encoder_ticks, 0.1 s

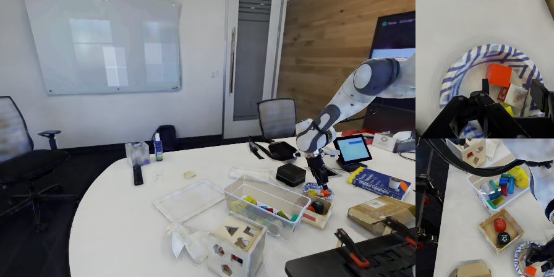R joints -17 60 2 -85 -29 127 -66, 574 -222 67, -32 -27 -91, -91 36 21, 55. Camera -151 621 662, 89 -29 -35, -30 -95 1
1856,2731,2073,1076,1722,3497,1293,55

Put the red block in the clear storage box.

1865,2743,2058,1077,1710,3522,1326,55
